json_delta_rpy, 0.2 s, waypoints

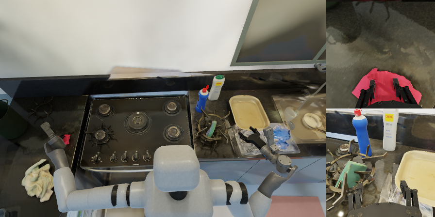R 368 -420 186, 87 40 -28, 42 -91 -1, 72. L 412 754 40, 50 46 -74, 68 -73 1, 37. Camera -156 37 1229, 55 2 -83, -1 -100 -2

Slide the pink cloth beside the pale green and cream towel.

{"left": {"position": {"x": -28.3, "y": 1.0, "z": -5.0}, "rotation": {"roll": 0.0, "pitch": 0.9, "yaw": 0.1}, "grip": 0.50}}
